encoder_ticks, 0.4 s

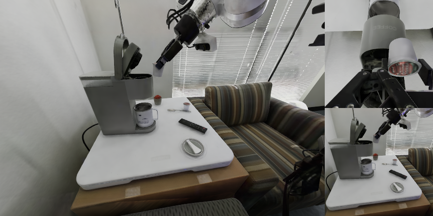R joints -54 44 66 -114 -9 163 -52, 714 142 322, 43 54 -73, -79 61 -2, 49. Camera 393 409 375, 65 -57 -50, -67 -75 -2
1428,2545,2798,750,1942,3902,1453,49

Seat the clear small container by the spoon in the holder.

1455,2596,2791,803,1949,3923,1449,8
